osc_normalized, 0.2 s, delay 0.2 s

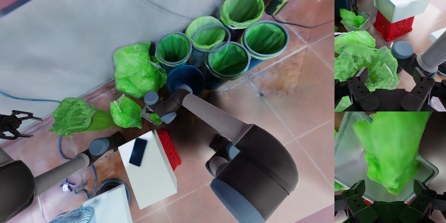R 262 61 155, -15 11 -98, 9 -99 -12, 85. L 139 669 454, -24 -67 -71, -97 15 18, 80. Camera 164 -107 895, 14 11 -98, 1 -99 -11

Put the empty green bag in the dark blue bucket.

[-0.025, 0.008, -0.118, 0.000, 0.000, -0.028, -1.00, 0.000, 0.000, 0.000, 0.000, 0.000, 0.000, -0.88]
